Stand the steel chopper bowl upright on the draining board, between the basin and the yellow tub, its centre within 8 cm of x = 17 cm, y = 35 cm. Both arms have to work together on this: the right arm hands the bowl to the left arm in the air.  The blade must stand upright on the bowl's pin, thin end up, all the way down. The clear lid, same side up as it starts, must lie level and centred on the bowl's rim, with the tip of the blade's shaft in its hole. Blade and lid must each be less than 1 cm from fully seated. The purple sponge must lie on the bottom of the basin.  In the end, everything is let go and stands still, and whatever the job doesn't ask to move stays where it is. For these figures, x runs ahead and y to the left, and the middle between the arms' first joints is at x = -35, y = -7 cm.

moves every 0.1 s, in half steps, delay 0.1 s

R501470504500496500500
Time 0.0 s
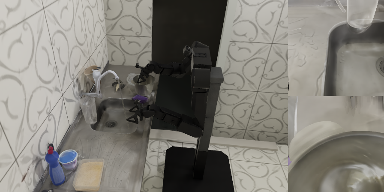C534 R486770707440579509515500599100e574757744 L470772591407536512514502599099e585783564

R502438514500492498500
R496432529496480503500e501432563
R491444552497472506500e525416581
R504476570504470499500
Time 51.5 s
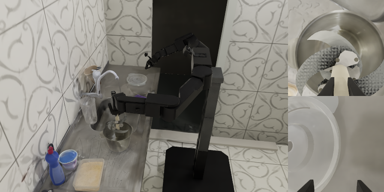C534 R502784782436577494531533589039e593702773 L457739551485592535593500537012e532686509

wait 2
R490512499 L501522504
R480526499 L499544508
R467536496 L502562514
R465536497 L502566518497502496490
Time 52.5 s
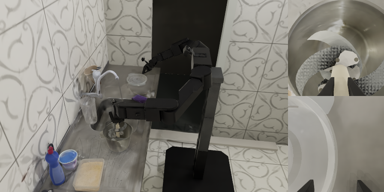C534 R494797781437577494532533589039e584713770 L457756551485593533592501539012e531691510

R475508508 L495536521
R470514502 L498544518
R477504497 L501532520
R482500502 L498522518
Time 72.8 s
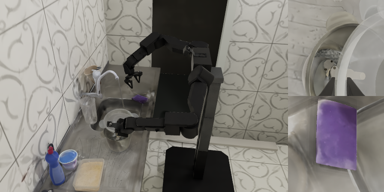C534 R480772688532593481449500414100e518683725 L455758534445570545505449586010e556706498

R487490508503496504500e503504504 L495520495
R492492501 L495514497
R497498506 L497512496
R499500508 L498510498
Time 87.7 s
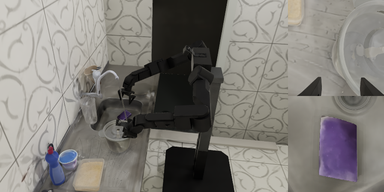C534 R460794660479594472420500561090e529737723 L467752522443577528503468595036e567689494

done
